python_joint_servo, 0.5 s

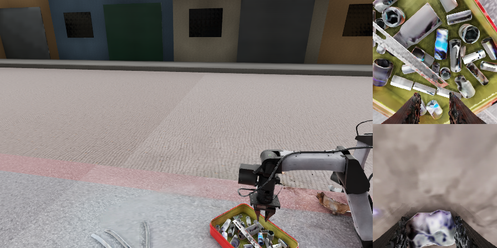R joints -9 133 46 -3 -1 5, 270 -269 125, 0 1 -100, -23 -97 -1, 41. L joints 44 115 106 -82 0 85, 271 496 436, -1 0 -100, -67 -75 1, 27. Camera -142 1089 1063, 80 -49 -35, -53 -85 0
right.servo_j([-0.149, 2.321, 0.806, -0.049, -0.025, 0.082])
right.gripper.move(0.041)
left.servo_j([0.764, 2.004, 1.858, -1.429, -0.003, 1.489])
left.gripper.move(0.027)

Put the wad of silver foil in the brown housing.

right.servo_j([-0.135, 2.074, 0.797, -0.286, -0.014, 0.127])
right.gripper.move(0.000)
left.gripper.move(0.026)
